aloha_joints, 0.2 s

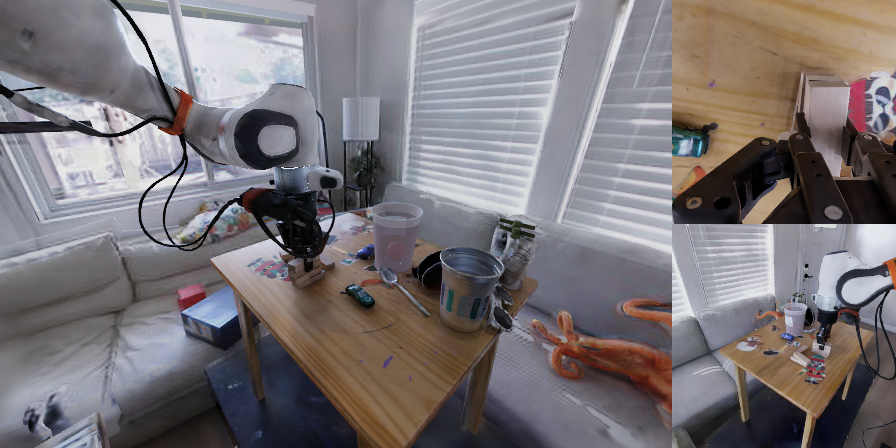R joints 0 -5 4 -126 0 121 0, 513 43 48, 0 0 -100, -10 99 0, 25. Camera 201 -384 356, 64 66 -38, 71 -70 -2
[0.006, -0.089, 0.077, -2.191, 0.004, 2.105, -0.005, 0.28]

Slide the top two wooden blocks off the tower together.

[-0.014, -0.132, 0.053, -2.199, 0.004, 2.070, -0.049, 0.00]
